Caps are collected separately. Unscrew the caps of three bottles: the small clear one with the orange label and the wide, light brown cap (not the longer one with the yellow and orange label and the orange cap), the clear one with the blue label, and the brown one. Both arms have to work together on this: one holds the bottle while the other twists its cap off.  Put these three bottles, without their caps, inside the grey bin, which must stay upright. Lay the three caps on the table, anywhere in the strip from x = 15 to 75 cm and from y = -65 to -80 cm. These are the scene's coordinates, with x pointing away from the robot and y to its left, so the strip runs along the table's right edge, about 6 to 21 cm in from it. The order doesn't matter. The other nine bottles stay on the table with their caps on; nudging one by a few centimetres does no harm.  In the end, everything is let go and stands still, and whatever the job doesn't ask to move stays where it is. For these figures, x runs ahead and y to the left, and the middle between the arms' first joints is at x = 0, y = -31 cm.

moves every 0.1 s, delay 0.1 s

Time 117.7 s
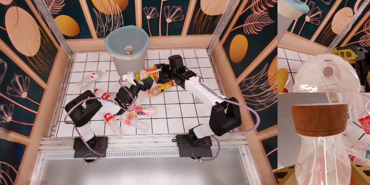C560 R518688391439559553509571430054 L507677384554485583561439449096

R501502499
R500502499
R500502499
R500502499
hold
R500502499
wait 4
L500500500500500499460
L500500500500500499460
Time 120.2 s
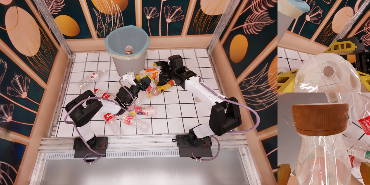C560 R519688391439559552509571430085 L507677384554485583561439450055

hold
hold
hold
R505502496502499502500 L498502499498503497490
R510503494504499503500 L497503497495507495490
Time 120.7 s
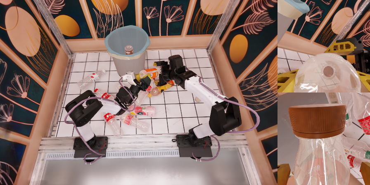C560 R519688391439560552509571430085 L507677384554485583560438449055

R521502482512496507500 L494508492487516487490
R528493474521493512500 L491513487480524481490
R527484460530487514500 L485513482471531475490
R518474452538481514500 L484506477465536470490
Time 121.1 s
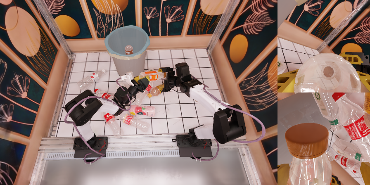C560 R528695384436554554506574433085 L505683384562490578548427452055

R500465449544473512500 L489502470460539469490
R488461448546468510500 L493503465456541470490
R479463455543467507500 L496505464457538475490
R476468461538468505500 L497507466460534480490
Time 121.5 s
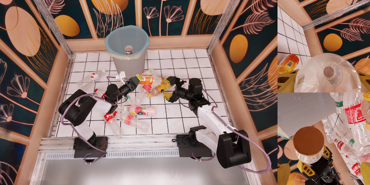C560 R531692369420529553507592460085 L499686381580494560512404475055

R479474471531475503500 L498503470469527486490
R483479478525480502500 L499501475476521491490
R490486486517488502500 L499500480485515494490
R493491490511492501500 L499500484490510497490
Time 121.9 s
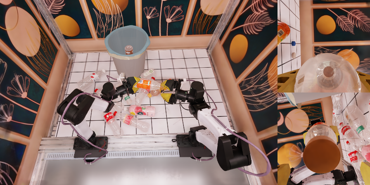C560 R526685362409514539509599486085 L499688376590496543495400503055

R495495493507494501500 L498499488494506498490
R496497494506496501500 L497499491496504499490
R496497495505496501500 L496499492497503499490
R496498496505497500500 L496499493498503500490
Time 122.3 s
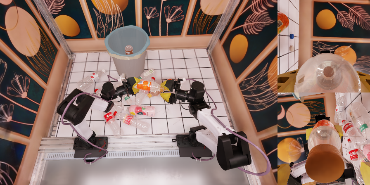C560 R525684361408512537509599491085 L499688374592497539493401509055

R497498497504497500500 L497498494
R498499498 L498497496
L499500498
L499504500
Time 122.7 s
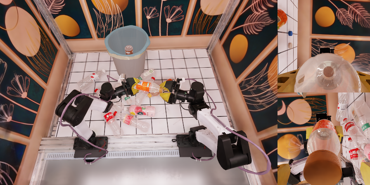C560 R524683360407510534509599495085 L499686372593496536492401509055

L500504501
L500504501
L500503501
L500502501
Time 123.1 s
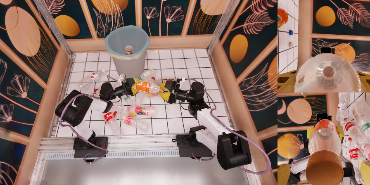C560 R524683360407510534509600495085 L499687372593497536493401510055

hold
hold
hold
hold
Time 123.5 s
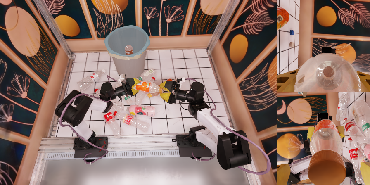C560 R524683360407510534509600495085 L499688372593497536493401510055

R498502502499501500460
R496503503499501500460
R498502503499501500460
R501500504500502500460
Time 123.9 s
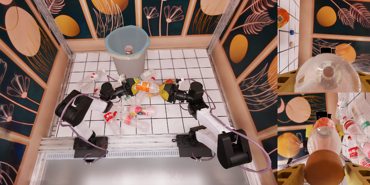C560 R523684359406510532509599494043 L499688372593497536493401511055

R502498504500502501461
R502498504501502501462
R502498504505502499462
R502498504509502497490
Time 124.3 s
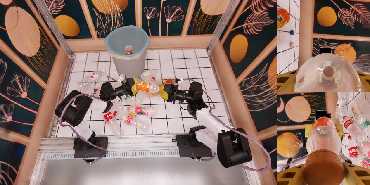C560 R523685359406510532509599494039 L499688372593498536493401511055

R502498503524500491490
R502498503539498486490
R502498503555497480490
R503498503565496476490
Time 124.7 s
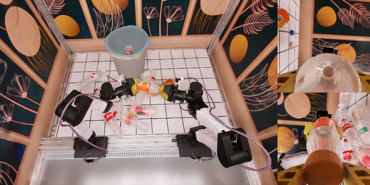C560 R523684359406511532516598515039 L499687372593497536493401510055

R503497503572495473490
R503496503576495472490
R503496502576494472490
R504496501575494472490 L501502500
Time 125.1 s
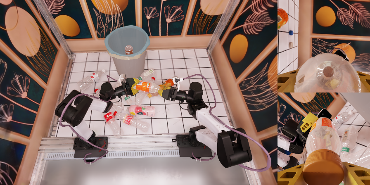C560 R523685359407512534533562571039 L498687372593497536493401509055

R505495499570494474490 L501502500
R506495498566494476490 L501503500
R509494495554494480490 L501503500
R511494493544495484490 L501503500
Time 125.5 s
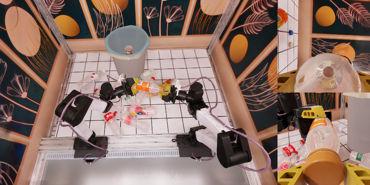C560 R524685359407512536536497593039 L498687372593496536493401509055

R514494491528496490490 L501503500
R515494489517496494490 L501503499
R514497489507497497490
R511501489501497498490
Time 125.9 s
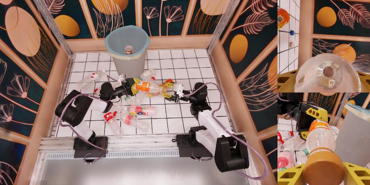C560 R528682358408510538533465588039 L498688372593498537493401511055

R506503491498497499490
R502503492497497500490
R501503494496497500490
R501503495496498500490
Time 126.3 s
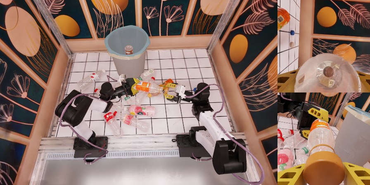C560 R530682357408509537531462587039 L498688372593498537493401511055

R501503496496499500490
R501502496496499500490
R501501497497499500490
R501500498
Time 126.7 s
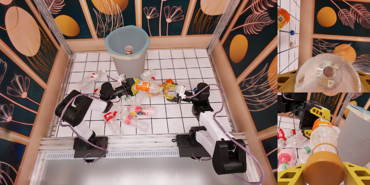C560 R530683356407510536530464588039 L498688372593498537493401511055

hold
R500497500
R500496500
R500496501
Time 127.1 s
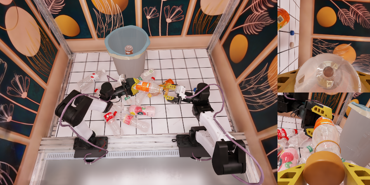C560 R530684355407511535529466589039 L498687372593497537493401510055

R500496501
R500496501
R500496501
R500497501
R500497501
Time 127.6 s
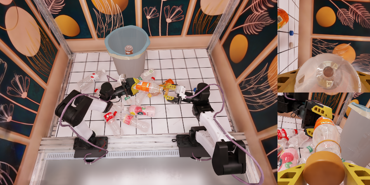C560 R530683355407511535529465589039 L498687372593497536493401510055

R500498501
hold
hold
hold
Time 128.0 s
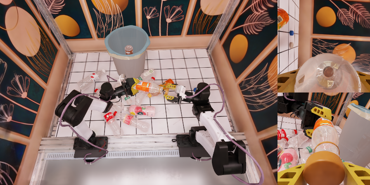C560 R530683355407511535529465589039 L498687372593497536493401510055

hold
R502501501499502500490 L498493506500498500490
R505501501498504500490 L495485512501496500490
R511503501494510499490 L489464525504490501490
R516506501489514498490 L482443538507485501490
R521510502484518497490 L475422548511480502490
R524515504480521496490 L471420550511477505490
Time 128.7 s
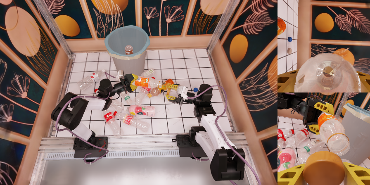C560 R533681354410511541535465587039 L496678379590496543493400505055

R527519505477522495490 L469430549508474510490
R528523504475523495490 L467439549505472513490
R531525503473525494490 L465445550505469518490
R533527500472526494490 L463448551505467522490
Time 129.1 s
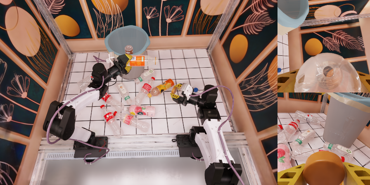C560 R541681356421522557552475582039 L488654394578493562500401489055

R538529499469527492490 L463456551504466529490
R542531498467529492490 L463464552503465534490
R546534497464529490490 L467486555500467540490
R548539495461529489490 L472507555495469544490
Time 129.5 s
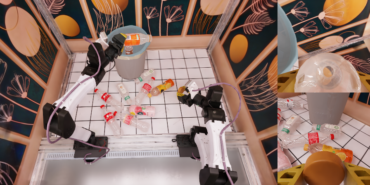C560 R552683357440541569571489569039 L479633410556499583526405481055

R550544493458528488490 L481527550491476548490
R551545490458526487490 L488533544489483550490
R551547488458523486490 L498543538487494550490
R552547487458521485490 L507551534485502549490
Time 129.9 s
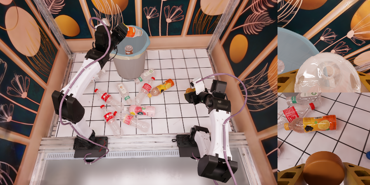C560 R566691359464570562587502549039 L475637429531521593567426495055

R551549485459518484490 L514564527482511545490
R550550484460515484490 L518574521480516541490
R547554483462512485490 L518576512480520533490
R545556483465509485490 L519573505480522527490
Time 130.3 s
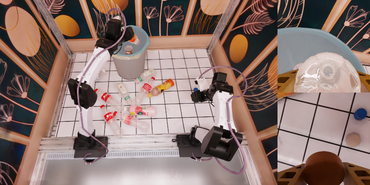C560 R581706359483593533595506530039 L480656442524546586591459497055

R538555485471506487490 L517564499482522519490
R532554487476504488490 L515555497484522514490
R524549491484502490490 L512547493485520509490
R517549491487501492490 L510540493487518506490
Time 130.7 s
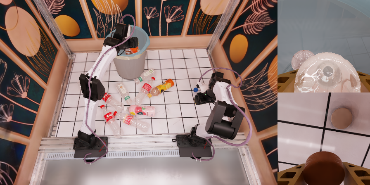C560 R591721357494600508597504523039 L486678445528564571596477483055

R511544488490501495490 L505532492489514504490
R507539488492501496490 L501527493490512502490
R505530488494501497490 L499517494492508501490
R503524488494500498490 L499510495494506500490
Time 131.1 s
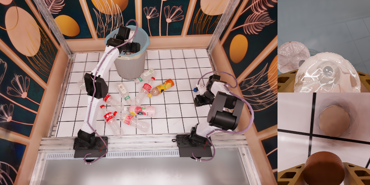C560 R594732358498600503598501522039 L489689444534572561594480472055

R501519486493500498490 L498505494495504499490
R500516484493500499490 L498502493495503499490
R499515482492500499490 L497501494496502499490
R498514481492500500490 L496501495496501499490
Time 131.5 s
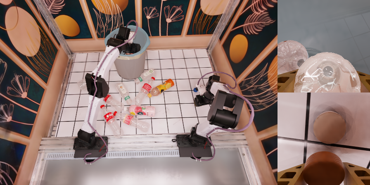C560 R595733359500600505598499522039 L490691444535573559593480469055

R498514481491500500490 L496502495496501499490
R498514481491500500490 L496502495496501499490
R498512483492500500490 L497501496497500499490
R499507488495500500490 L498500498
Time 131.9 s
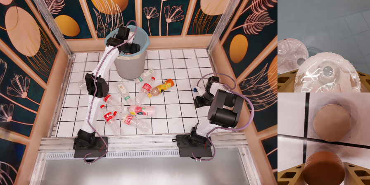C560 R595736357500600501598500522039 L489691443536574557593479469055

R499502493
R500501497
R499500498
R499500498
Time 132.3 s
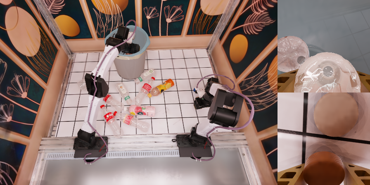C560 R595737355500600499598500522039 L489691443536575556592478469055

R499500498
R499500498
R499500498
R499500498
R499500498
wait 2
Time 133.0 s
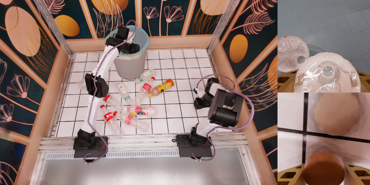C560 R595737355500600498598500522039 L489691443536575556592478469055

hold
hold
R500500500500500500527 L500499500500500500519
R500500500500500500527 L500500500500500500519
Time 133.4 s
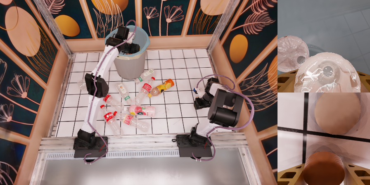C560 R595737355500600498598500522040 L489691443536575556592478469056

R500500500500500500524 L500500500500500500517
hold
hold
hold
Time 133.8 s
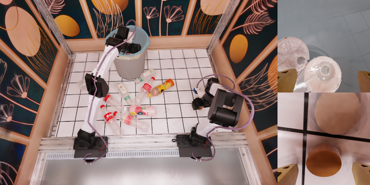C560 R595737355500600498598500522065 L489691443536574556592478469073

hold
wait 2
R500497500 L499497500501500500500
R500493500 L498493500
R500483501 L495481500505501499500
